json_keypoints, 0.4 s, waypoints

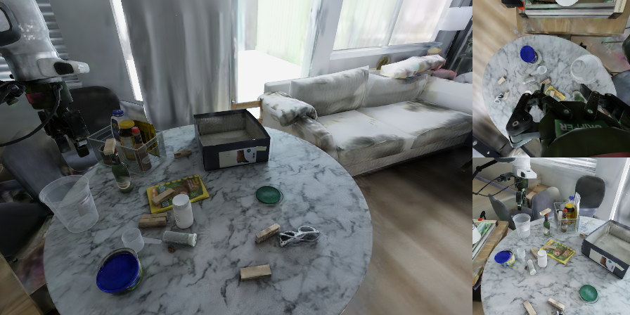R 369 33 260, -8 -20 -98, -9 98 -19, 86. Camera 216 -545 561, 67 48 -56, 58 -82 0
{"arm": {"points": [379.0, 56.5, 377.7, 374.1, -19.4, 270.7, 364.5, 84.5, 250.3]}}

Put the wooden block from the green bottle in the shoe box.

{"arm": {"points": [434.7, 93.3, 374.3, 451.7, 41.8, 257.7, 407.7, 122.3, 252.0]}}
